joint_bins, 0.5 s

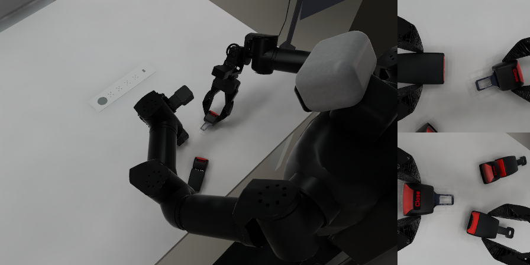R joints -45 -26 49 -54 4 -4 74, 485 -103 35, -11 60 -79, 98 18 0, 50. L joints -58 20 -72 -65 -7 30 -67, 516 54 39, -4 -29 -96, -99 14 0, 49. Camera -40 489 1216, 37 -37 -85, -70 -71 0

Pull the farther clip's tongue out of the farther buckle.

131 130 122 130 127 144 114 27 135 123 134 124 130 153 140 12
